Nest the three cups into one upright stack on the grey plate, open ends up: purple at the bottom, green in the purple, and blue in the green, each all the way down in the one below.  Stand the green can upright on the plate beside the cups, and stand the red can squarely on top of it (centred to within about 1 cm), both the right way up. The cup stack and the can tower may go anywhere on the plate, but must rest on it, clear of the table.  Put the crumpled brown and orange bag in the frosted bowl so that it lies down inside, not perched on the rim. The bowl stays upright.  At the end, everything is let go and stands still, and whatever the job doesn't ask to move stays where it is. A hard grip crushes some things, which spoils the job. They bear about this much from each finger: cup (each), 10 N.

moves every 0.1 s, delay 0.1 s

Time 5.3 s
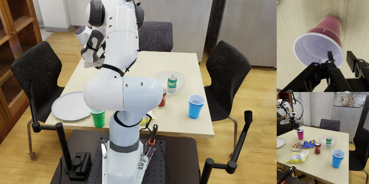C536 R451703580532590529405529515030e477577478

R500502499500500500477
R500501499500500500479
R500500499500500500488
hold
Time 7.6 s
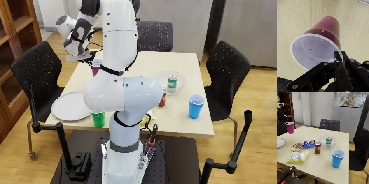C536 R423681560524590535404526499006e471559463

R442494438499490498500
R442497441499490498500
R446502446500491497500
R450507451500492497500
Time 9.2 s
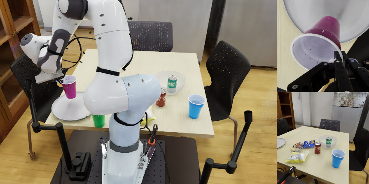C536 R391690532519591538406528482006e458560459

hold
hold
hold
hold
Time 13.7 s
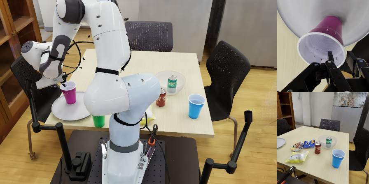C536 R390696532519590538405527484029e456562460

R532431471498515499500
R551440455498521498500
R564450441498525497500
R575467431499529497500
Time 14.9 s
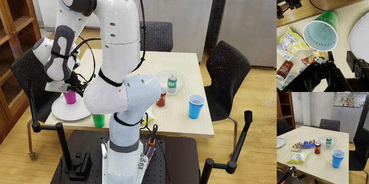C536 R434685488540590518416529546029e470539426

R496513504
R493508506
R492506506
R492505506
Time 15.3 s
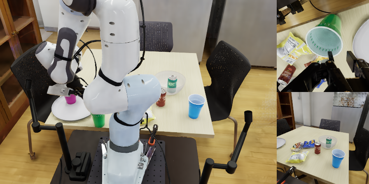C536 R435687487540590517417529547029e470540428

R492505506
R493504506
R494504505
R495502503
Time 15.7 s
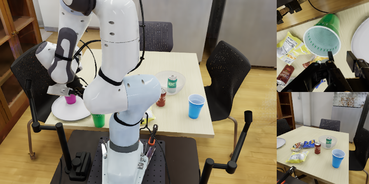C536 R434688489540590517416528547029e470540430

R497501501
hold
hold
R502498499
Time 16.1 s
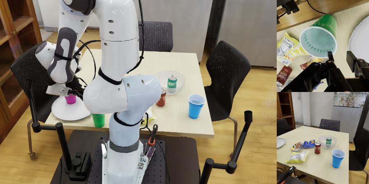C536 R433689489539591516416528546029e470541431

R502498499
R502498499
R502498499
R503498499
R503498499
R503498499
R503498499
R502498499
R502498500
R502498500
R501498500
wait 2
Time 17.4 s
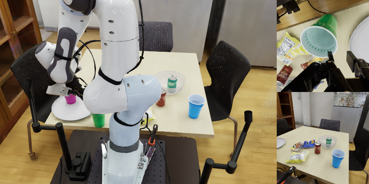C536 R433689489540590517416528546029e470541431

hold
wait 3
R498504502
R496508505
R499519507
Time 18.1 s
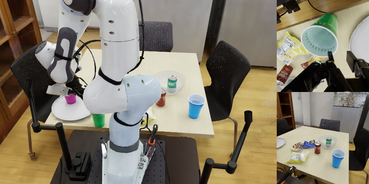C536 R433688489540590517416528546029e470541431

R502529510
R505537510
R506542509498502502500
R503540508498502503500
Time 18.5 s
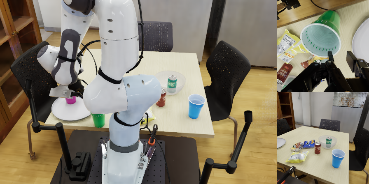C536 R437693491542589519416530545029e469542436

R501536507498502503500
R500529503498502503500
R499523500499502503500
R497517500499501503500
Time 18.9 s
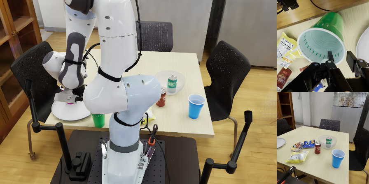C536 R440700491542589518416530546029e468545441

R496513500499501503500
R495511501499501503500
R495510501499501503500
R495510501499501503500
R495510501499501503500
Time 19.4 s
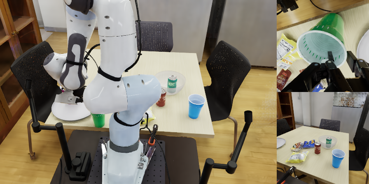C536 R439701491541589518416529546029e468546443

R496509500499501502477
R497507500499501501477
R497504501500500500479
R497502502500500500489
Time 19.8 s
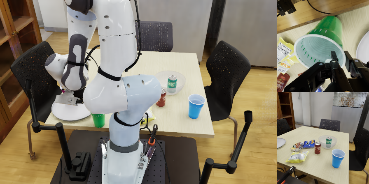C536 R439703491540590516416528547008e468547444

R498500502
hold
hold
hold
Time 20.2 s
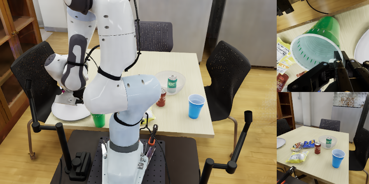C536 R439704491540590517416528547007e467547445

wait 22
R505499496
R511499493
R512495491
R511490490
R507478491
R505468493500498501500
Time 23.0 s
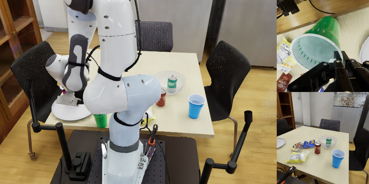C536 R442702489541590516417529548007e468545441

R494452503500493501500
R487440513501488501500
R474434525501483501500
R465434532501480500500
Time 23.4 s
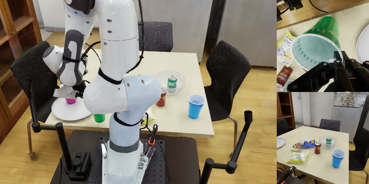C536 R438688492538591519413528541007e471540431

R454443539501476499500
R444453545500474499500
R437465548499473499500
R433474551498473499500
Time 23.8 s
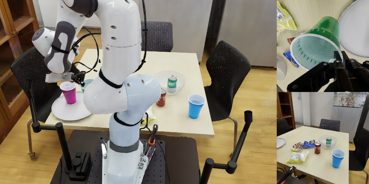C536 R424671504532590531406527520007e472538423

R430482553497474498500
R428488556497475498500
R430494556497478498500
R433499555497481498500
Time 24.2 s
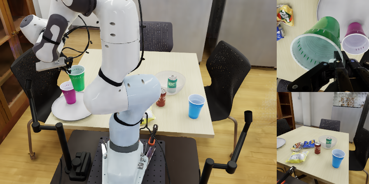C536 R406662517523590537404527496007e469541430

R442506549498485498500
R450510544498489498500
R464516534499493498500
R475518526499495498500
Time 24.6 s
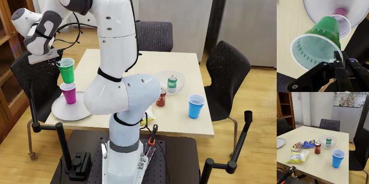C536 R392660527519590538405527485007e464545440

R485517519500497498500
R491513514
R495509512
R497507511
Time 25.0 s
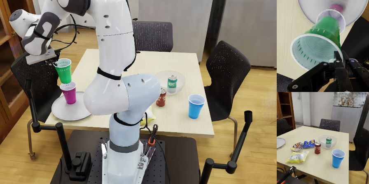C536 R389663530519591538405527483007e462548444

R497506511
R497507509
R498506506
R499504504
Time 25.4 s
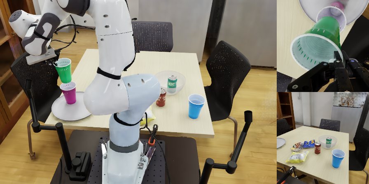C536 R388664532520590539406529482007e461549446

R500501502
hold
R501498500
R502498499
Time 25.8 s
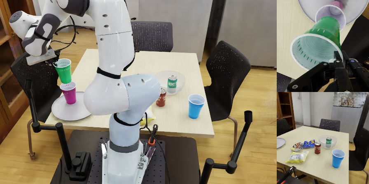C536 R388665533520590538406529482007e461550447

R502499499
R502499498
R502499498
R502499498
R502499498
R502499498
R502499498
R502499498
R502499498
R502499498
R502499499
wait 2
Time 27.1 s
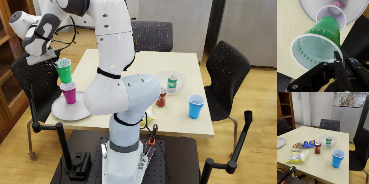C536 R388665532520590539406529482007e461550447

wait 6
R497504503
R496508507
R495520509499500501500
R494532511
R492546510
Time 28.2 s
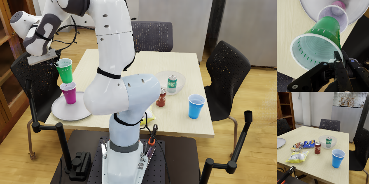C536 R390666533521590538406529483007e461551448

R490556509498499502500
R489557507
R488555506
R487547506
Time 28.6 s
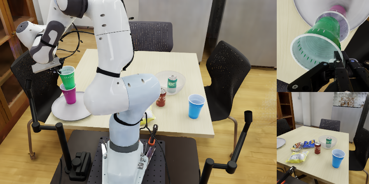C536 R391681534520591537406528482007e459556454

R487541506
R487533506
R488528506
R491522503
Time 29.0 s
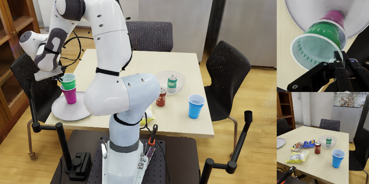C536 R391691533520591536406528482007e456560458

R493517501
R493512501
R493509502
R493507502
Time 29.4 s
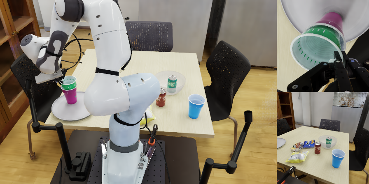C536 R391693533520591536406528482007e455561459

R493507502
R494507501
R494505502
R496503503500500500523
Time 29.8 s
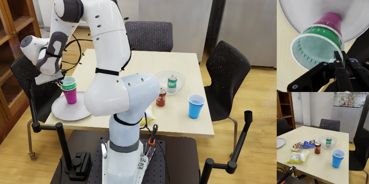C536 R390695533519591537406527481007e455562459

R497501503500500500523
R499500503500500500521
R500499501500500500512
hold
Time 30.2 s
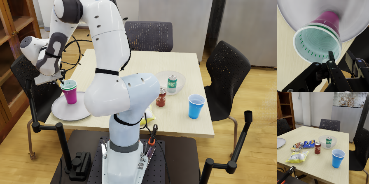C536 R389695534519591537406527481030e454563460

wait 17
R503492496
R505485494
R508467493500501500500
R512450493500503500500
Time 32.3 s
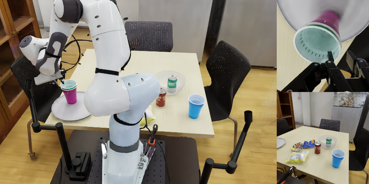C536 R389693533518591538406527481030e455561458

R528443495499506499500
R543441498499509499500
R567452494499513499500
R586464490499515500500
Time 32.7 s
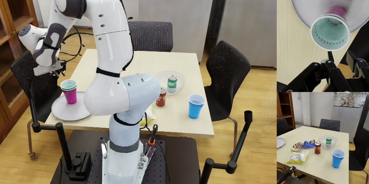C536 R397677534521590537405527488030e461553450

R598477485498518500500
R603484482498519500500
R601489482499521501500
R598491482500522502500
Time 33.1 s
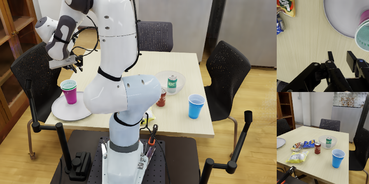C536 R426672531531590531405530506030e470544440

R595494483501523503500
R594495483502525504500
R592497484502526504500
R591498485502527504500
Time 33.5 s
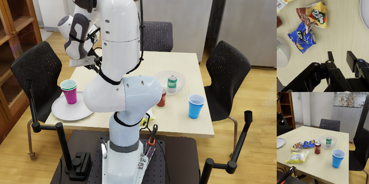C536 R456672526538590523409532527030e477540432

R590500486502528504500
R589501488503528504500
R589502489503528504500
R589503490503527503500
